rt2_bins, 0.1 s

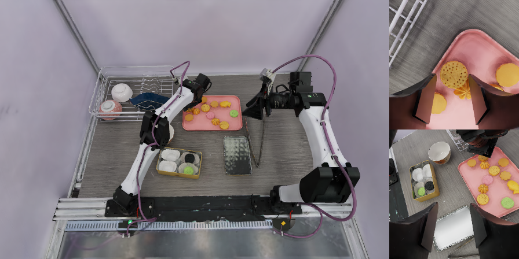R 306 -176 282, 33 88 -36, 88 -42 -22, 50. L 504 62 45, 52 32 -79, 56 -83 3, 53. Camera -169 15 944, 50 1 -86, -1 -100 -2

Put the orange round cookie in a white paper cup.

0 128 128 128 128 128 128 114 128 128 125 128 128 128 103
